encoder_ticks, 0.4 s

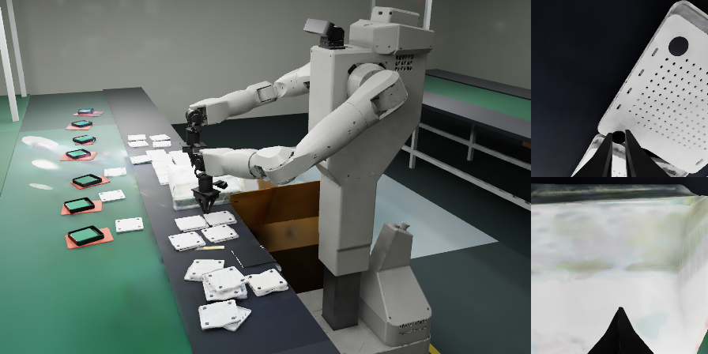R joints -33 -66 44 102 20 -27 82, 532 -393 162, 8 0 -100, 100 1 8, 0. L joints 60 5 -89 -70 -27 7 77, 528 -186 31, 0 -1 -100, -50 87 -1, 10. Camera 972 1695 876, -33 -88 -34, -94 35 0
1669,1294,2546,3213,2276,1742,2976,0,2726,2108,1032,1254,1739,2131,2928,10

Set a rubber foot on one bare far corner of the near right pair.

1667,1295,2544,3212,2274,1746,2977,0,2723,2106,1030,1258,1738,2129,2924,6
